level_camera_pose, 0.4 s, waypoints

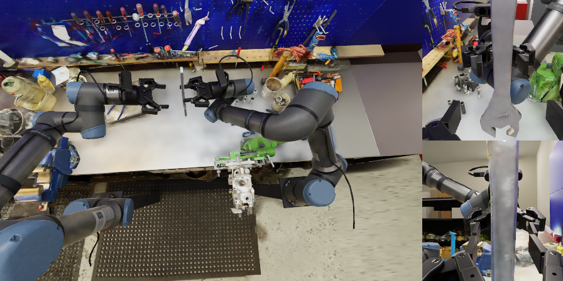R -102 621 367, -94 -23 -26, -27 -1 96, 58. L -166 628 357, 91 37 18, 20 -1 -98, 88. Camera 995, 2 96 26, 100 -2 0
R475655342406477474473499596058 L458657339591537518520499402088

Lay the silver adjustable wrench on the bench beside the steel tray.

R475655342406477474473499596017 L475664342
